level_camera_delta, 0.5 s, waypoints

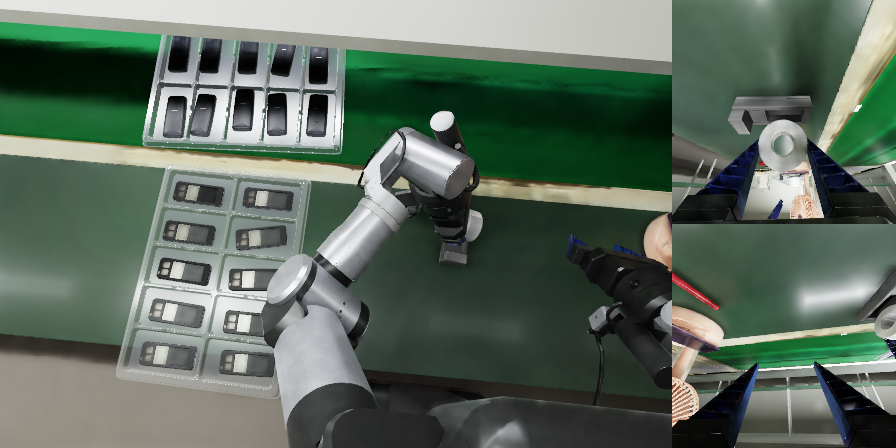R 470 729 162, 12 82 56, -98 -1 22, 81. L 261 805 222, 42 90 -9, 21 0 98, 63. Camera 876, 0 96 27, 100 0 0

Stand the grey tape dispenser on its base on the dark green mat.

R503499500500500500501 L499500500500500500459
